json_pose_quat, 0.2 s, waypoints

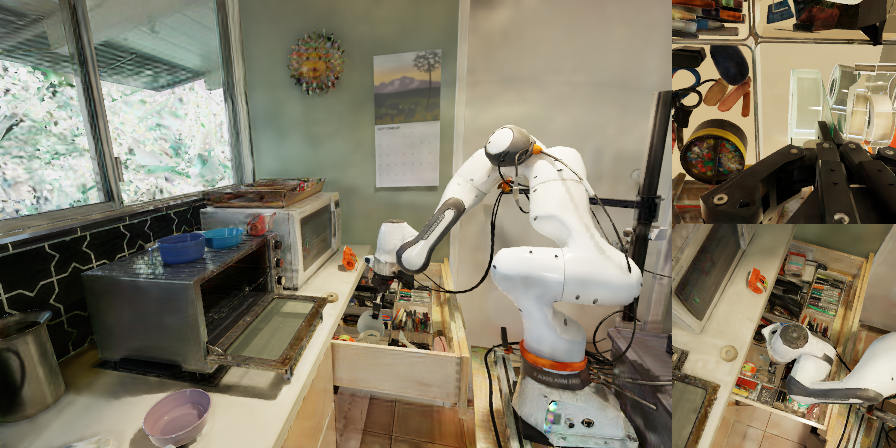R 460 -261 164, 19 5 -98, -12 99 2, 3. Camera 198 756 737, 35 -91 -22, -93 -35 -4
{"arm": {"position": [0.460, -0.261, 0.164], "rotation": [0.095, -0.059, 0.994, 0.017], "gripper": 0.003}}

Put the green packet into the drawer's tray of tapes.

{"arm": {"position": [0.472, -0.266, 0.135], "rotation": [0.103, -0.056, 0.993, 0.006], "gripper": 0.000}}
